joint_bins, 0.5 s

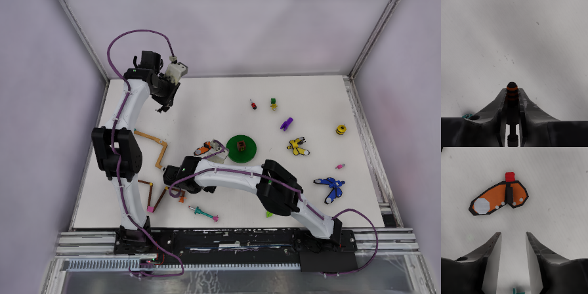R joints 71 133 113 -79 39 106, 209 74 63, 55 -30 -78, -51 -86 -2, 29. L joints -7 120 113 -53 13 30, 492 232 159, 46 -28 -85, -62 -78 -8, 11. Camera -150 17 968, 48 2 -88, -1 -100 -3

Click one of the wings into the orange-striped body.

128 135 129 133 133 124 89 128 128 129 127 128 128 0
